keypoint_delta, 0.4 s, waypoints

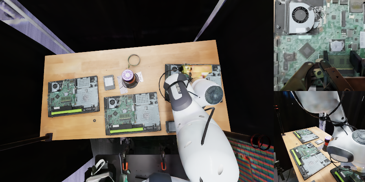R 244 811 193, 2 93 37, 100 0 -3, 45. Camera 861, -8 98 17, 100 8 0

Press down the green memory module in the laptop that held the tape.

R500505500494500499503501499
